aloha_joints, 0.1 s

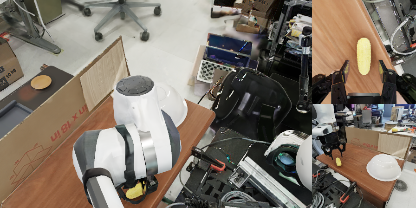R joints 103 79 -84 -144 88 103 77, 415 85 53, 0 0 -100, -89 46 0, 56. Camera 151 407 790, 38 -56 -73, -83 -56 0
[1.804, 1.373, -1.469, -2.521, 1.536, 1.792, 1.348, 0.64]

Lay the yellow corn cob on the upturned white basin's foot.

[1.773, 1.386, -1.386, -2.503, 1.597, 1.834, 1.332, 0.63]
